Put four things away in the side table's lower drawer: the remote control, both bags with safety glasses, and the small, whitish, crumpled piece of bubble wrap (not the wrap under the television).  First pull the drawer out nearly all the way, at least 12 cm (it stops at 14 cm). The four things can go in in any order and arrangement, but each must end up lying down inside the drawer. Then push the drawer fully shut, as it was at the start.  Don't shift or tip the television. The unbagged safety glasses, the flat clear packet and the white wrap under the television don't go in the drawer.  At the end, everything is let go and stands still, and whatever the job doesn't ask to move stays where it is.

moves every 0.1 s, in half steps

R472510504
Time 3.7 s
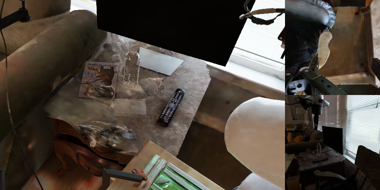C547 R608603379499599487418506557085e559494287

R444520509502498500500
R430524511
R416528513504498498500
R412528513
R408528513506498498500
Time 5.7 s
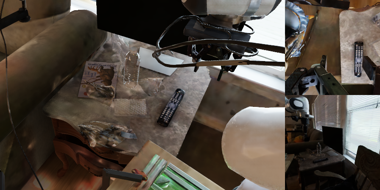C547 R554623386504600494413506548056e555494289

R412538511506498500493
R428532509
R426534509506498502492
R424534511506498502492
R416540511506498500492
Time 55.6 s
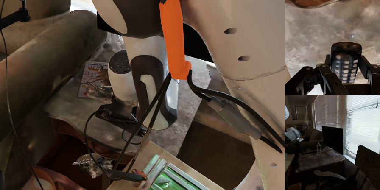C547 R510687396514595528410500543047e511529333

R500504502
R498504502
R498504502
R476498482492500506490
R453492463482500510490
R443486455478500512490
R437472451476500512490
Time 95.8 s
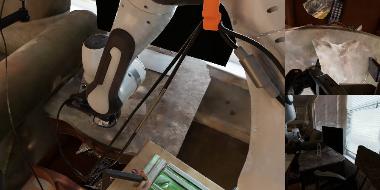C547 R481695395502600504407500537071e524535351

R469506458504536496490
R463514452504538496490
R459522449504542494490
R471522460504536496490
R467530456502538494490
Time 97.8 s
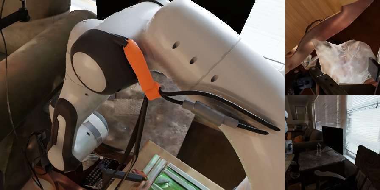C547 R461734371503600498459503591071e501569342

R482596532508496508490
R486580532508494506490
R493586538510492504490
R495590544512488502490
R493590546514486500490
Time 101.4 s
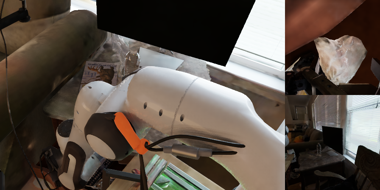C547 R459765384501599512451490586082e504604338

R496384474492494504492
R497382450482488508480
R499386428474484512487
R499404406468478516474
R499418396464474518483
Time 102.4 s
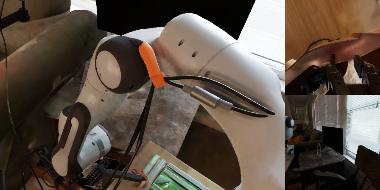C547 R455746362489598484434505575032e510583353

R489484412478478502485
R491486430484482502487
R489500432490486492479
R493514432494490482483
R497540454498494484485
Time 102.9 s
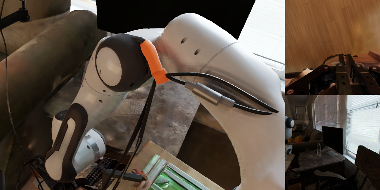C547 R454746349496596473428515567003e510584352

R496562480502498488494
R506558518508500490500e480550466
R517546544512502490500e484538474
R525526568518502486500
R525508576520502482500
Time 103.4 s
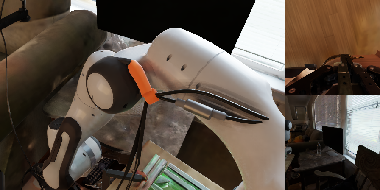C547 R456754351503597478428518567000e505590347

R531500590526502476500
R537498602528502474500
R531496586524502480500
R533494588524504480500
R535494588526504478500
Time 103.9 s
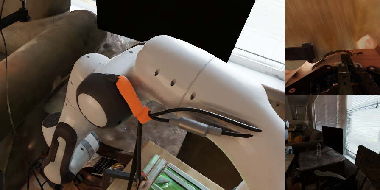C547 R462754365516598490430518569000e501590341

R529496572522504482500
R529498572522504484500
R527500566520502488500
R527502562518502490500
R525502558516502492500
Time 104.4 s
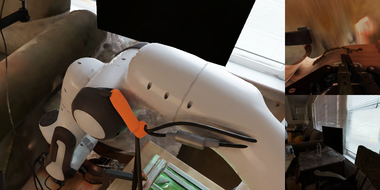C547 R466754374524597499431517571000e499591338

R523500552514502494500
R521500546512502496500
R515500538510502496500
R514500534508502498500
R514500534508502498500
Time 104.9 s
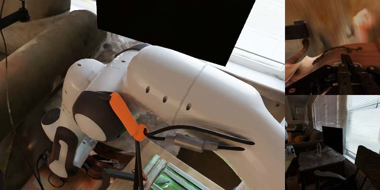C547 R468754379525597502432516571000e499592338

R514500534508502498500
R514500536508502498500
R514500534508500498500
R512500530508502500500
R510500526506502500500
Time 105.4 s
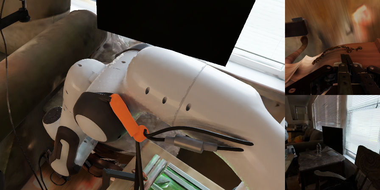C547 R470754381526597504432515571000e500593338

R508500522
R508500520
R508500520
R508500520
R506500518
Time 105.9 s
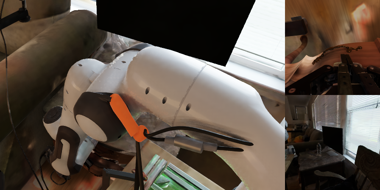C547 R470754382526596505432515572000e500593338

R506500514
R506500514
R506500514
R506500514
R506500514
R506500514
R506500514
R506500514
R506500514
R506500514
R498482498
R492464484
R486438472500494504515
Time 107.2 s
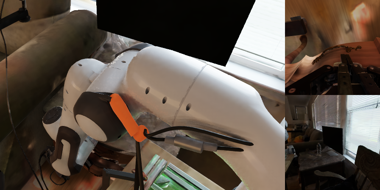C547 R469753383526597506432514572001e500591338

R481412458498488510515
R481382448494480516538
R487358438490474520529
R495342436488474520540
R503374440488480514533
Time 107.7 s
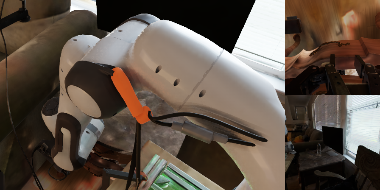C547 R465737381516598509424506565038e498574339

R507368442488482514525
R507364448488482514532
R507352450490482516523
R507350456490484516526
R507352456492484514518
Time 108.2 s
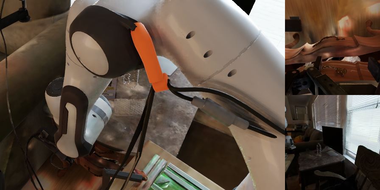C547 R464716379507599508419502558079e502554340

R509390456492488510510
R509428456492490508500
R507460458494492506500
R505478460494492504500
R502486466494494504500
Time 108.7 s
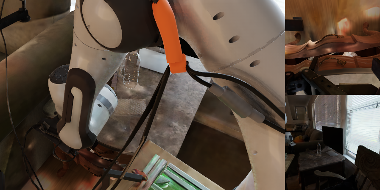C547 R466707377505600506417501556085e507544340

R498486468496494504500
R498484476496496504500
R498486486
R500488494
R500494500
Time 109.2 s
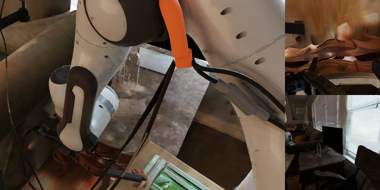C547 R465704374503600504416500554085e508541340

hold
R500504500
R500506500
R498506500
R498506502
R498506502
R498506502
R498506502
R498506502
R498506502
R498504502
R498504502
R496502502
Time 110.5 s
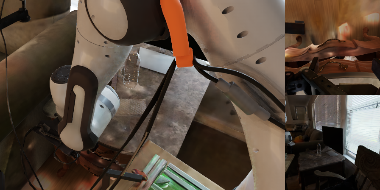C547 R466704374503600504416500554085e508541340

R496502502
hold
hold
hold
hold
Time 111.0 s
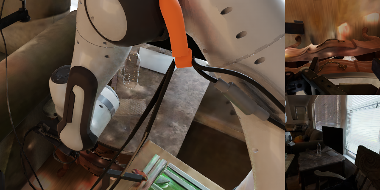C547 R465705374503600504416500554085e508542340

hold
hold
hold
hold
hold
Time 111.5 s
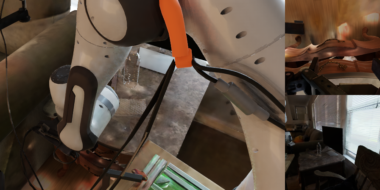C547 R465705374503600504416500554085e508542340

done
